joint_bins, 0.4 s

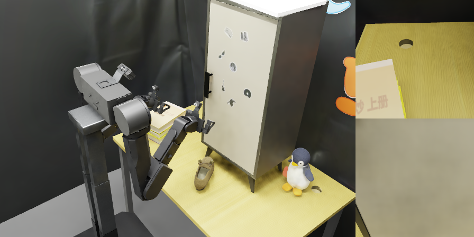R joints -3 5 3 -130 -9 1 60, 411 -172 401, 94 17 -29, 17 -99 -2, 96. L joints -2 -6 2 112 5 0 -42, 443 233 280, 93 1 -37, 0 -100 -2, 99. Camera -552 -1254 1394, 49 66 -56, 80 -59 0

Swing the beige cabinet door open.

80 113 145 124 129 127 168 179 128 128 128 128 128 128 128 252
